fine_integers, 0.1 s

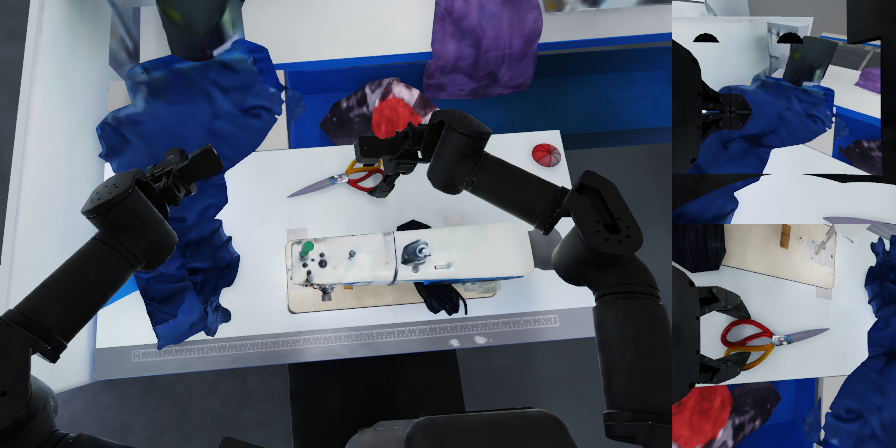R 551 -3 14, -2 33 -94, 100 5 -1, 68. L 598 434 134, 66 17 -73, -66 -34 -67, 0. Camera 240 121 948, 21 -3 -98, -8 -100 1
55127,-348,1350,-19825,-20776,-3305,6757,59785,43447,13386,-20999,13707,-6584,0

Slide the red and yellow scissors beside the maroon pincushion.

55332,-1854,1750,-19934,-20697,-3513,4010,59784,43443,13401,-21001,13707,-6586,0
